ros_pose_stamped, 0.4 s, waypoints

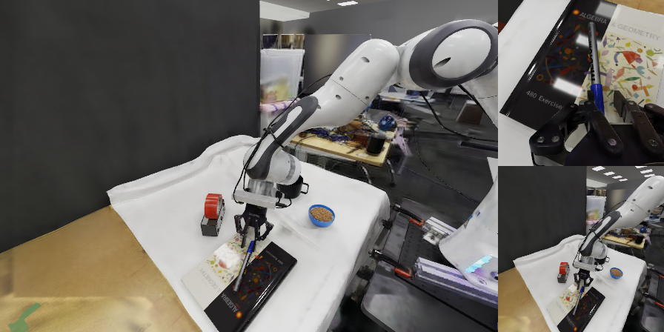R 514 382 44, -23 57 -79, 93 38 0, 35. Camera 228 668 591, 60 -62 -51, -73 -69 -2
pose: {position: {x: 0.5138, y: 0.3819, z: 0.0437}, orientation: {x: -0.526, y: -0.785, z: -0.182, w: 0.271}}
gripper: {position: 0.0355}

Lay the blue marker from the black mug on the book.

pose: {position: {x: 0.5134, y: 0.3677, z: 0.0837}, orientation: {x: -0.527, y: -0.785, z: -0.180, w: 0.272}}
gripper: {position: 0.0796}
